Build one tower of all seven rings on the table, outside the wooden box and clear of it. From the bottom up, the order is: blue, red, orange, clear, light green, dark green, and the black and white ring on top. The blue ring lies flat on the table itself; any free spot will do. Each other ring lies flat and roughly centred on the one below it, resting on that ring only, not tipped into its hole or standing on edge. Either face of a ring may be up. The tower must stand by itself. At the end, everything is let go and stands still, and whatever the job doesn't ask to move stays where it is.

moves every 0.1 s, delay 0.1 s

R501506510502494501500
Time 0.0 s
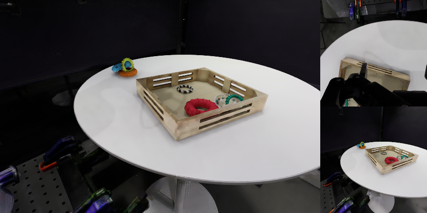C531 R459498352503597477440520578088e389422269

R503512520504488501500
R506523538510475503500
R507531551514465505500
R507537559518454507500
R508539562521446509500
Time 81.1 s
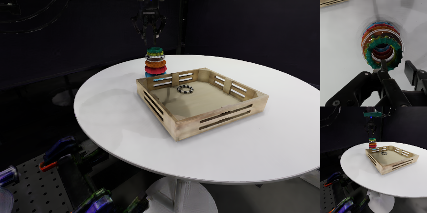C531 R489531423502600502402502480035e437430318

R539506446498501503516
R545522436498501503512
R546534433499501504520
R544539436501500503511
R537539446502500503522
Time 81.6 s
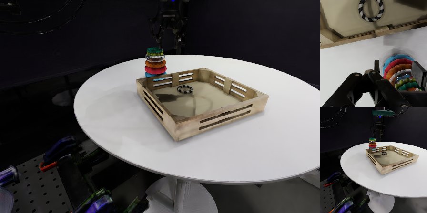C531 R508535404502600498402502480059e441430314

R531538454502500503512
R520532468502500502516
R512526478502501502506
R503520488502501502500
R498516493502500502500
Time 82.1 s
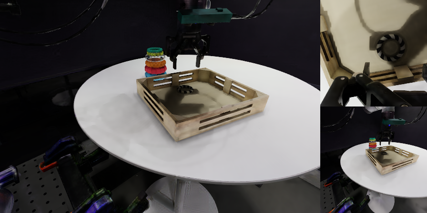C531 R522548389501600498402501480081e446431312

R496510497
R495506498
R495502498
R495501497
R495500497
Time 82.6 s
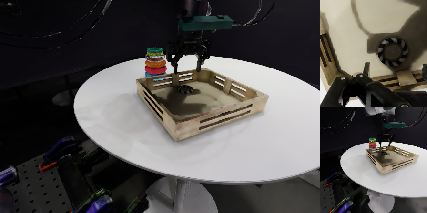C531 R522552388501600498402501479081e448432312

R495500497
R495500498
R495499498
R496498499
R496497499
R497496500
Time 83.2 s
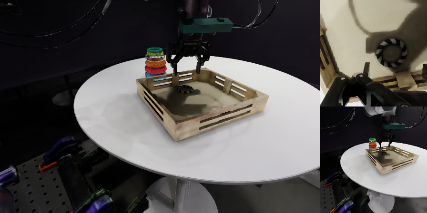C531 R522552388500600499402500480081e448432312

R498497500
R499498500
hold
hold
hold
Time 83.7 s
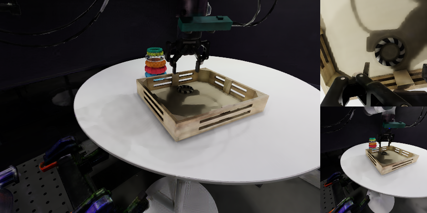C531 R521551387500600500402500479081e447432311

hold
R501512500
R501523500
R501532500
R503538501
R504535502
R505529503
R506521503
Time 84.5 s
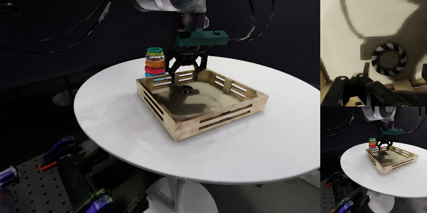C531 R520561387499600500402499480081e450434313

R506516502
R506513502
R506512502
R506510501
R506508501
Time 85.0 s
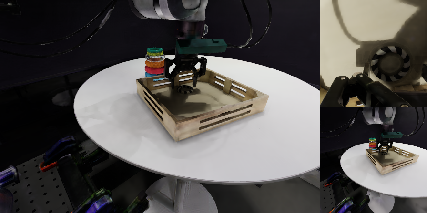C531 R520565387499600501402499480081e452436314

R506506501
R506505501
R506505501
R506505501
R505504501
R505502501
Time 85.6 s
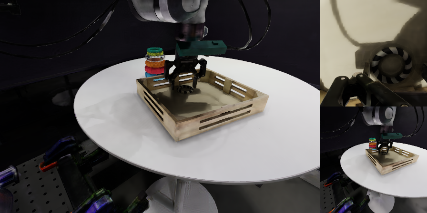C531 R520566387499600500402499479081e452436315

R504500501
R503499501
hold
hold
hold
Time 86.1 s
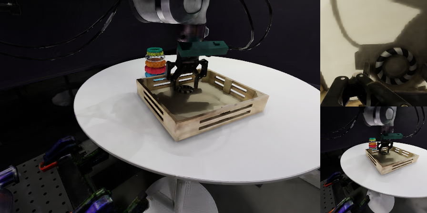C531 R522567387500600500402500479081e453437315

hold
hold
hold
hold
hold
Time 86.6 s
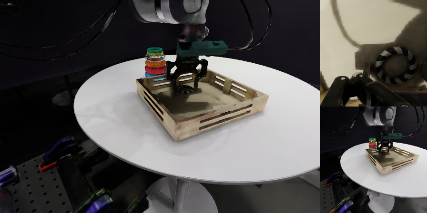C531 R521567388500600500402500480081e453437315

hold
hold
R499500499500501501460
R499500499500501501460
R499500499500500501460
R499500499500500501460
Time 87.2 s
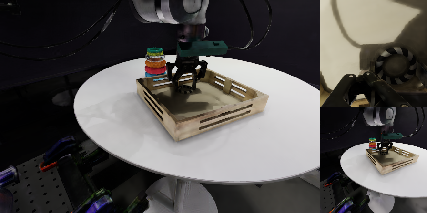C531 R522567387500600500402500480064e453437315

R499500499500500501460
R499500500500500501460
R499490500500500501460
R499479500
R499456502
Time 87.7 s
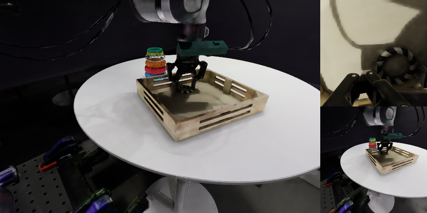C531 R521566387499600499402499480061e452436315

R497436503
R491417508
R485406513
R475407523
R468411531
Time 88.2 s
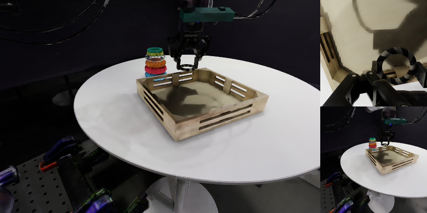C531 R521543389500600498402499480061e446431311

R459431544
R452448554501500500490
R448478561
R448500564
R458519556
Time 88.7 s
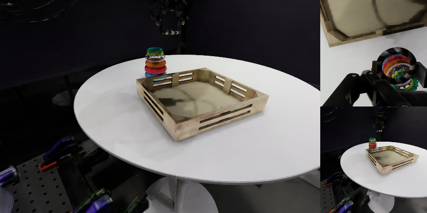C531 R505520406500600499402500479061e438427311

R469530548
R483531535
R492528528
R500522520
R503517515503501498490
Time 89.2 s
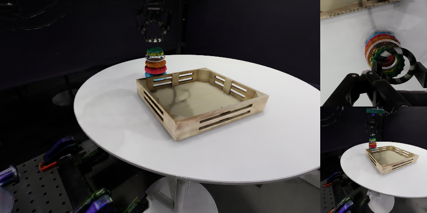C531 R492530419498600497402498480061e439431318

R504513512503500498490
R504510510503500498490
R503508510503500498490
R503508509503500498490
R503506509503500498490
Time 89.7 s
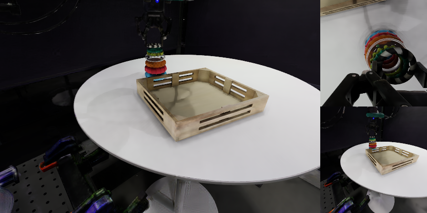C531 R492534420498600497402497480061e441433321

R503504508503500498490
R503502508503500498490
R503501508503500497490
R503501508503500497490
R503501508503500498490
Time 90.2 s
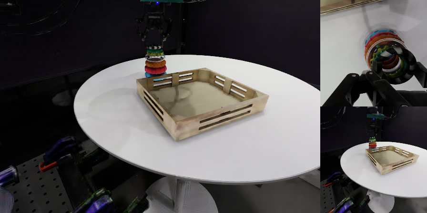C531 R492535421498600497402497480061e441433321

R501501506
R500502503
hold
hold
R500500498
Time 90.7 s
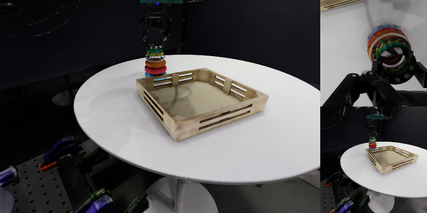C531 R493536423500600499402499480061e441434321

R500500498
R500500498
hold
hold
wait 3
R499499499500499499522
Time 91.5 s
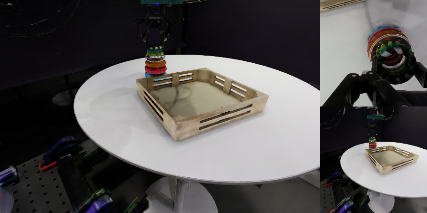C531 R493536423499600499402499480061e441434321

R499500499500499499522
R499500499500500500522
R499499499500500500514
hold
hold
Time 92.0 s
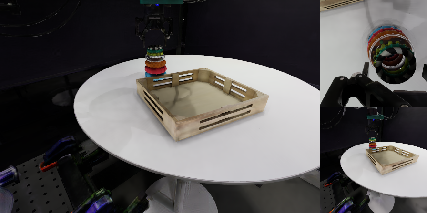C531 R493536423500600499402500480083e441434321

hold
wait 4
R500490500
R500480500
R500464500
R499452499
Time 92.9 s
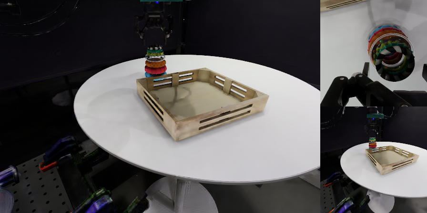C531 R493533423501600500402501480082e440433320

R498452499
R497458500
R496469501498500503506
R496478502498500504506
R496488503498500504500
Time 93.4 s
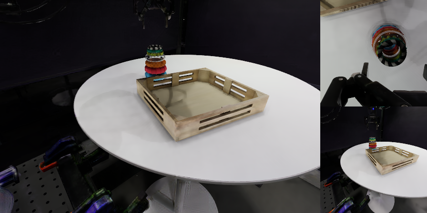C531 R494518422503600500402503480087e437430317

R496493503499500504500
R496497503499500504500
R496498503499500504500
R496498503499500504500
R496498503499500504500
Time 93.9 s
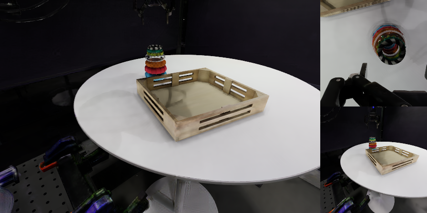C531 R494516422503600500402503480088e437430317

R497498504499499503500
R499500504
R500502504
R501503503
R501502501
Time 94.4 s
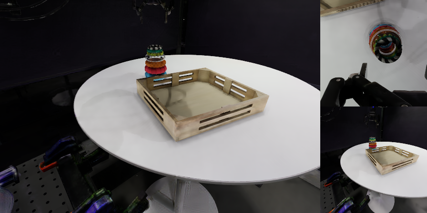C531 R493516422500600499402500481088e438430317

hold
hold
hold
hold
hold
